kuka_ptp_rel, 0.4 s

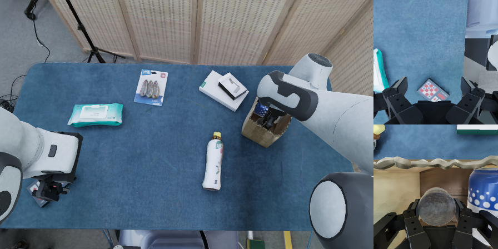R joints -15 33 5 -108 6 127 -121, 571 -335 61, -20 16 -97, 85 -46 -25, 53. L joints 1 -40 -1 -153 0 113 45, 329 251 309, -1 1 -100, -100 0 1, 85. Camera 242 -31 860, 37 -1 -93, 3 -100 2

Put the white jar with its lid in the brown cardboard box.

R: PTP_REL {A1 0.09, A2 -0.47, A3 -0.07, A4 -0.49, A5 0.13, A6 0.37, A7 -0.09}
R: GRIP(64.4)
L: PTP_REL {A1 0.02, A2 0.34, A3 0.02, A4 -0.03, A5 0.02, A6 0.47, A7 0.02}
